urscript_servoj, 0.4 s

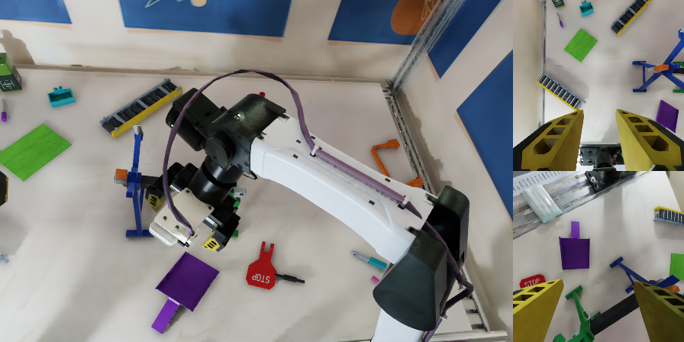R joints 47 110 103 -72 -26 -99, 229 39 166, -21 43 -88, 55 79 26, 92. L joints 4 65 75 -72 2 4, 255 318 242, 47 0 -88, 0 -100 0, 40. Camera -1 -2 699, 53 -14 -84, -8 -99 12
servoj([0.8152, 1.9174, 1.7969, -1.2482, -0.4578, -1.7225]) # right
rq_move(2) # right
servoj([0.0682, 1.1309, 1.3139, -1.2617, 0.0301, 0.0745]) # left
rq_move(146) # left

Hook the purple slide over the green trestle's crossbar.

servoj([0.8444, 2.0272, 1.6404, -1.2125, -0.5039, -1.7740]) # right
rq_move(0) # right
rq_move(144) # left
